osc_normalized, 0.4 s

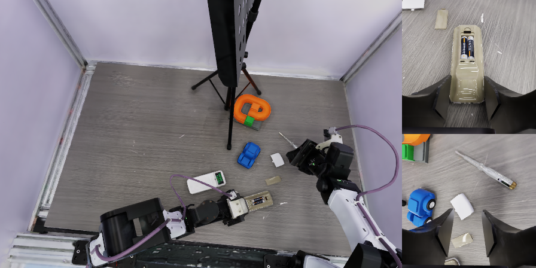R 355 -310 70, 72 15 -68, -19 -90 -40, 44. L 182 -137 18, 33 -90 -28, -94 -34 0, 49. Camera 61 6 892, 40 2 -92, 7 -100 1

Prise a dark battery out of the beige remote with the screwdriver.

[0.120, -0.055, -0.010, -0.056, -0.308, 0.290, -0.02, 0.000, 0.000, 0.000, 0.000, 0.000, 0.000, 0.82]
